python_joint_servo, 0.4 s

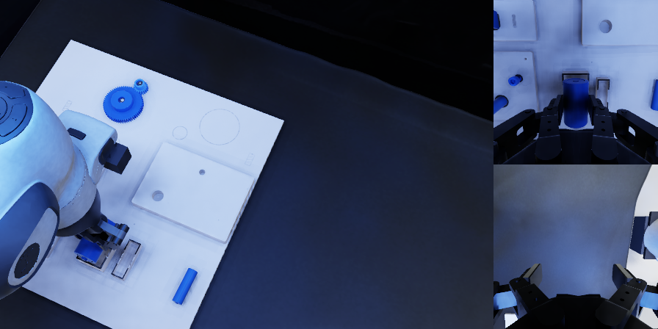R joints 0 -41 0 -154 0 111 44, 322 -254 298, -3 0 -100, -100 0 3, 85. L joints -1 -8 1 -169 0 161 -41, 323 248 68, -2 -1 -100, -8 -100 1, 31. Camera 196 -13 787, 37 13 -92, 33 -94 0
right.servo_j([-0.001, -0.708, -0.006, -2.685, -0.004, 1.944, 0.776])
right.gripper.move(0.085)
left.servo_j([-0.016, -0.133, 0.017, -2.953, 0.000, 2.807, -0.707])
left.gripper.move(0.031)

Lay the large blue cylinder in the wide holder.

left.servo_j([-0.020, -0.072, 0.017, -2.951, -0.007, 2.873, -0.710])
left.gripper.move(0.000)
